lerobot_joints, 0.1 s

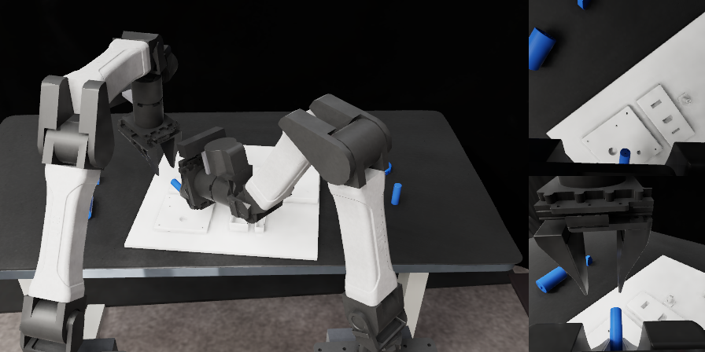R joints 42 105 45 44 2 2, 364 72 74, 74 61 -28, 63 -77 -1, 12. L joints -16 126 123 -83 -6 -58, 395 114 121, 9 8 -99, 67 -74 0, 35. Camera -542 -43 776, 81 -4 -59, -5 -100 0
{"right_j1.pos": 42.2, "right_j2.pos": 105.3, "right_j3.pos": 45.3, "right_j4.pos": 43.9, "right_j5.pos": 2.4, "right_j6.pos": 1.5, "right_grip.pos": 16, "left_j1.pos": -16.2, "left_j2.pos": 126.5, "left_j3.pos": 122.5, "left_j4.pos": -82.6, "left_j5.pos": -5.6, "left_j6.pos": -58.2, "left_grip.pos": 47}

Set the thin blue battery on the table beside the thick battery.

{"right_j1.pos": 43.1, "right_j2.pos": 109.8, "right_j3.pos": 50.6, "right_j4.pos": 42.6, "right_j5.pos": 0.8, "right_j6.pos": 0.6, "right_grip.pos": 0, "left_j1.pos": -16.2, "left_j2.pos": 126.5, "left_j3.pos": 122.5, "left_j4.pos": -82.6, "left_j5.pos": -5.6, "left_j6.pos": -58.2, "left_grip.pos": 46}
